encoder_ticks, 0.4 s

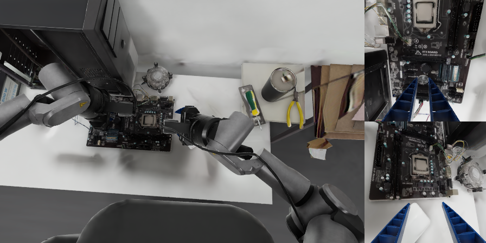R joints -30 -36 46 -103 139 -53 48, 375 -1 68, 31 52 -80, 93 -1 36, 57. L joints -53 60 -64 -94 -107 -64 -47, 381 232 70, 8 -13 -99, -100 -4 -7, 18. Camera 165 -30 886, 25 2 -97, 6 -100 0
1710,1642,2569,877,3634,1444,2594,57,1443,2736,1322,975,826,1324,1515,18

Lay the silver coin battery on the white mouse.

1682,1572,2513,950,3460,1457,2483,101,1443,2736,1322,975,826,1324,1515,0
